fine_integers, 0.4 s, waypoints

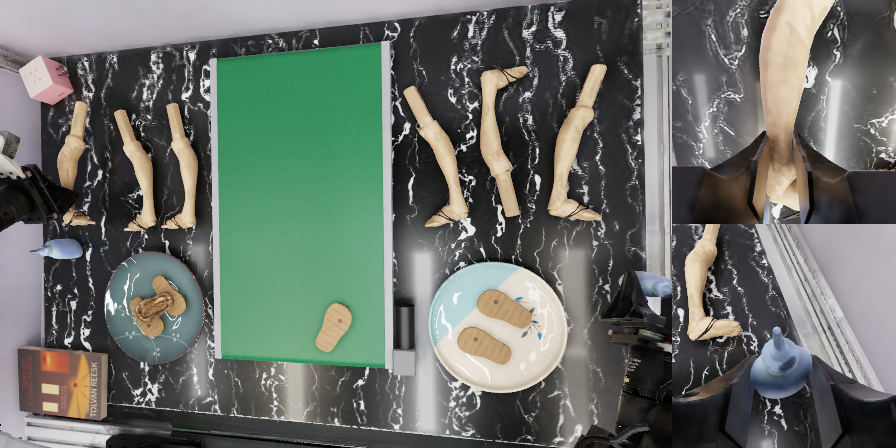R 363 -496 95, 93 -27 -26, -28 -96 -1, 44. L 507 455 51, 50 -1 -86, 2 -100 3, 20. Camera 453 -198 705, -1 20 -98, -1 -98 -20
36329,-49602,9533,23459,-3444,17974,4382,50713,45527,5146,30128,451,8156,2010

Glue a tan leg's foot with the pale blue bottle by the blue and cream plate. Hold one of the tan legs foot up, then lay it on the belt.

36309,-49645,9859,23378,-3263,18059,0,51560,45812,7746,29982,246,9291,0
